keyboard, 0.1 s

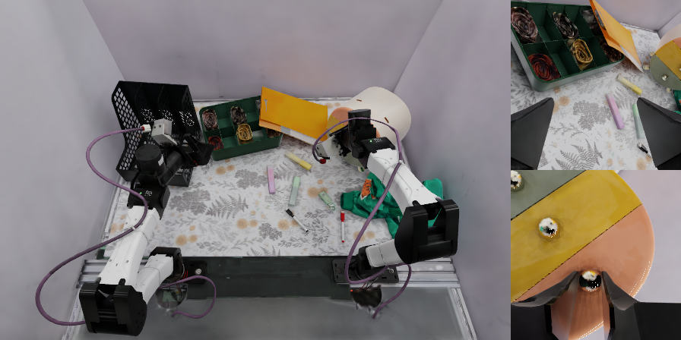R 311 744 605, 1 67 74, -49 -64 59, 25. L -187 697 505, 39 18 90, 83 -49 -26, 90. Camera 955, -2 86 52, 100 2 0

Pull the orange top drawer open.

R> a4 f1 s8 e1 x12
